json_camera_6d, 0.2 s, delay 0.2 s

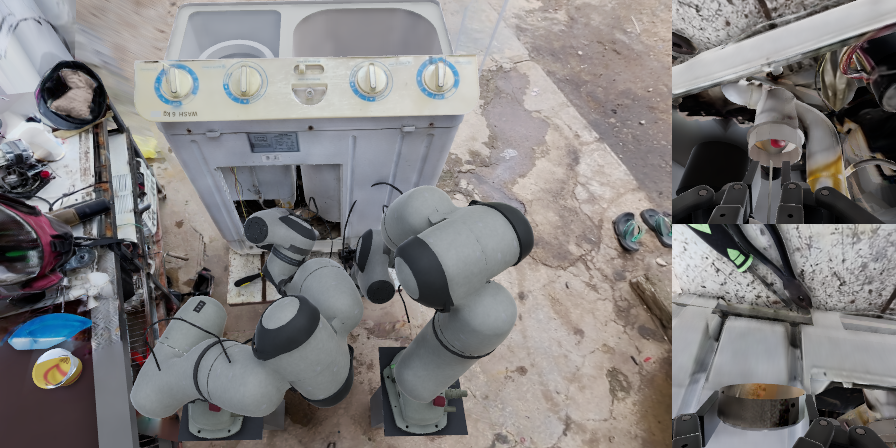R 78 78 1270, -9 -23 97, -99 12 -7, 65. L -132 -24 1297, 17 -10 98, -95 -27 14, 20. Camera 1361, 0 -49 -87
{"right": {"position": [0.078, 0.078, 1.270], "rotation": [0.098, 0.965, 0.243, -0.991, 0.118, -0.068], "gripper": 0.065}, "left": {"position": [-0.132, -0.024, 1.297], "rotation": [-0.248, 0.958, 0.146, -0.953, -0.268, 0.139], "gripper": 0.020}}

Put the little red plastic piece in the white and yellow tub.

{"right": {"position": [0.078, 0.078, 1.270], "rotation": [0.099, 0.965, 0.243, -0.991, 0.119, -0.068], "gripper": 0.025}, "left": {"position": [-0.131, -0.025, 1.308], "rotation": [-0.247, 0.958, 0.144, -0.953, -0.267, 0.141], "gripper": 0.020}}
